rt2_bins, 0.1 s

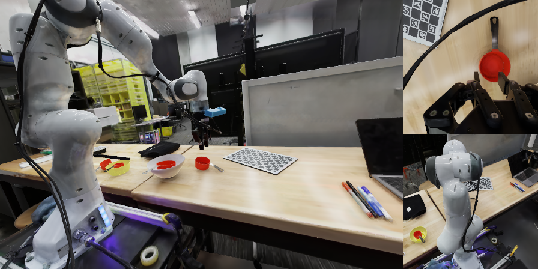R 425 -266 101, -4 -1 -100, -97 23 4, 38. Camera -273 -560 337, 90 38 -23, 36 -92 -13

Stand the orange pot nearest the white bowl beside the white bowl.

0 128 128 128 128 128 128 146
